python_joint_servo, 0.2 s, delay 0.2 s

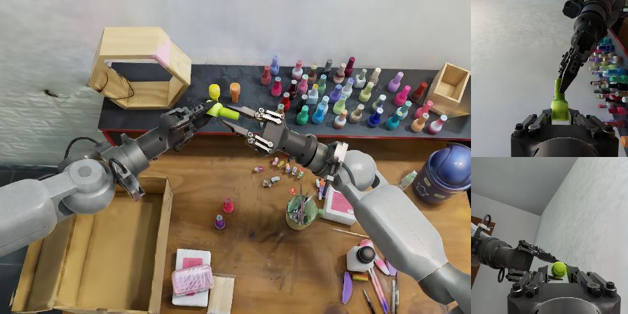R joints -29 48 -16 84 58 31 -47, 528 12 418, 22 90 37, 92 -32 23, 31. L joints 151 25 -99 -115 9 3 -16, 544 44 419, 63 -77 -6, -7 1 -100, 27. Camera 109 -12 1076, 44 1 -90, 2 -100 0
right.servo_j([-0.508, 0.829, -0.279, 1.472, 1.004, 0.534, -0.816])
right.gripper.move(0.031)
left.servo_j([2.628, 0.444, -1.725, -2.008, 0.152, 0.048, -0.272])
left.gripper.move(0.027)

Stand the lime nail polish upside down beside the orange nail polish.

right.servo_j([-0.507, 0.822, -0.274, 1.475, 1.015, 0.529, -0.823])
right.gripper.move(0.050)
left.servo_j([2.623, 0.436, -1.727, -2.006, 0.149, 0.036, -0.268])
left.gripper.move(0.000)
